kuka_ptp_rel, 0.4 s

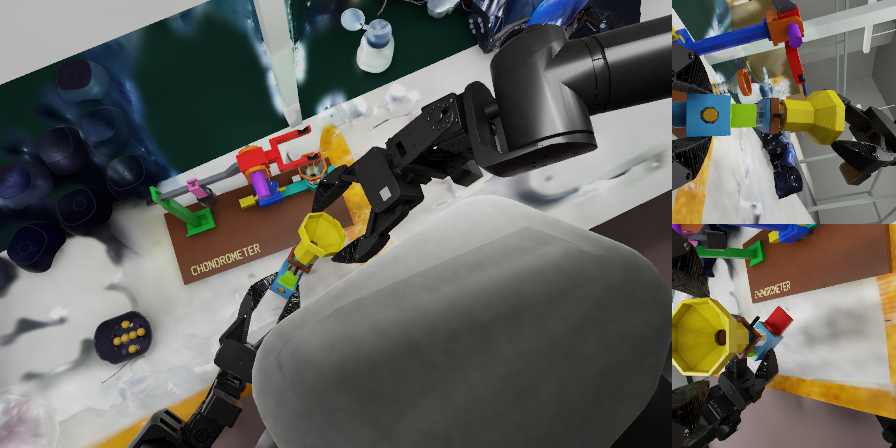R joints -99 -57 113 -134 103 -30 -17, 257 12 230, -16 72 -67, -98 -3 21, 75. L joints 32 49 -32 -95 -2 -50 8, 222 98 121, 66 -75 0, -73 -64 -23, 36. Camera 145 34 873, 19 -7 -98, -34 -94 0

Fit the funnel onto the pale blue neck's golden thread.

R: PTP_REL {A1 -6.95, A2 14.63, A3 -2.96, A4 4.65, A5 -14.26, A6 -14.65, A7 6.91}
R: GRIP(74.8)
L: GRIP(0.0)
